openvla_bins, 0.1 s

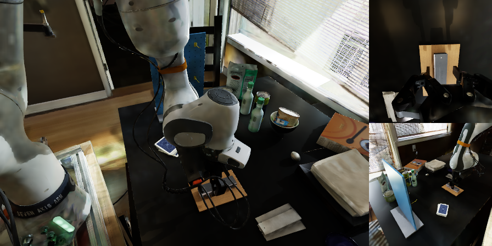R 86 203 662, 0 76 65, -30 -62 73, 62. Camera 626, -2 -76 -65

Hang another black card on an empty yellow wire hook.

128 128 128 128 128 128 179
